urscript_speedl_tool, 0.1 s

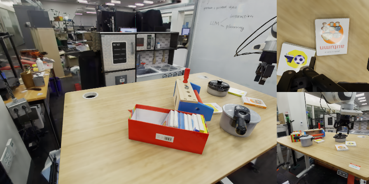R 674 272 685, -10 99 -12, -47 -16 -87, 89. Camera 392, 1 45 89, 100 -2 0

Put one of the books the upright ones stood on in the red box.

speedl(in_tool([0.003, -0.002, 0.000, 0.00, 0.00, 0.00]), a=5)
rq_move(1)
